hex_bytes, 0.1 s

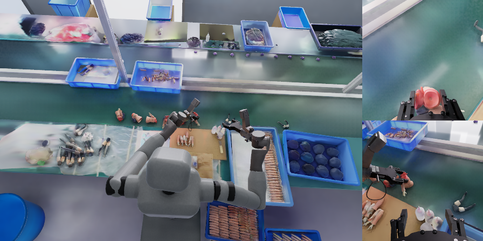R 340 1133 626, -43 56 71, 89 16 42, 70. L 139 1287 777, 51 68 53, 72 1 -70, 46. Camera 1328, 2 87 49, 100 -2 0

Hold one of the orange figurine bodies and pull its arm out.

7D178D87F84780A81800080381D8007F48087E9FE9
